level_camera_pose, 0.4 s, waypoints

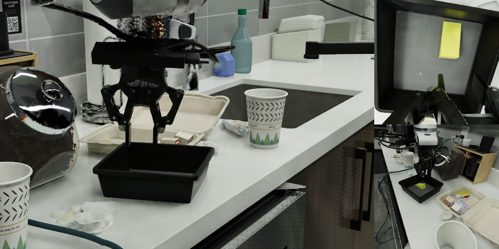R -77 287 1018, -4 100 3, -100 -4 7, 42. Camera 366, 0 25 97, 100 0 0
R481572504496600503400496507042

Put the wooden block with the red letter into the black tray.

R486566516498600499410498456042
